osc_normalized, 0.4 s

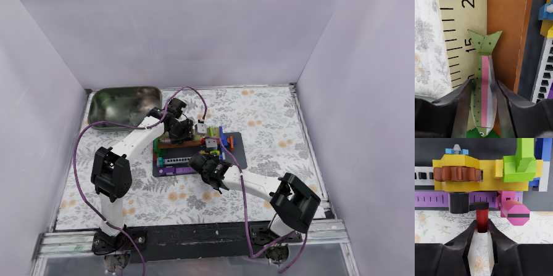R 263 -55 63, 64 5 -77, 6 -100 -1, 15. L 400 60 97, 17 -38 -91, -99 -5 -16, 32. Camera -81 -27 966, 48 -3 -88, -4 -100 1

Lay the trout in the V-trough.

[0.000, 0.000, 0.000, 0.000, 0.000, 0.000, 1.00, 0.001, -0.020, 0.006, -0.027, -0.006, -0.004, 0.06]
